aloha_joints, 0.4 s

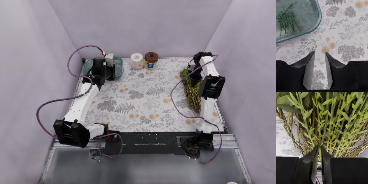R joints -2 146 139 -89 -1 -8, 429 -321 52, -11 1 -99, 10 -99 -2, 6. L joints -4 69 63 -31 3 2, 348 271 229, 81 -10 -58, -13 -99 0, 22. Camera -145 41 850, 51 7 -86, 9 -100 -3
[-0.077, 1.196, 1.108, -0.534, 0.046, 0.034, 0.24, -0.032, 2.554, 2.420, -1.554, -0.017, -0.135, 0.06]

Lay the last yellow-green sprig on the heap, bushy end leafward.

[-0.077, 1.196, 1.108, -0.534, 0.046, 0.034, 0.25, -0.032, 2.517, 2.441, -1.532, -0.007, -0.144, 0.00]
